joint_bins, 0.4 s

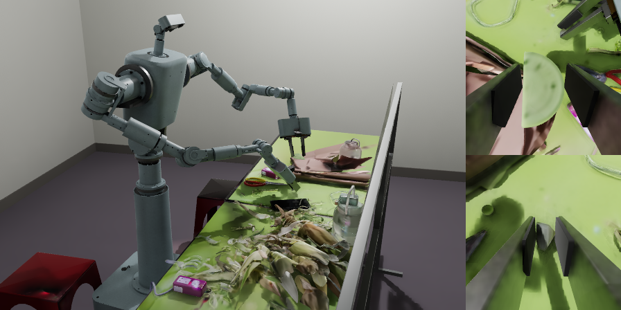R joints 157 -115 -135 -34 24 49 0, 576 223 31, 46 46 -76, 70 -71 0, 22. L joints -127 -43 130 -108 -61 68 19, 552 369 140, 27 -42 -87, -85 -53 0, 49. Camera 966 -1674 887, -32 88 -34, 94 34 0

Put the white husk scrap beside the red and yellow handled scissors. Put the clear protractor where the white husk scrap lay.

128 128 128 131 129 125 126 51 128 128 128 128 128 128 128 127
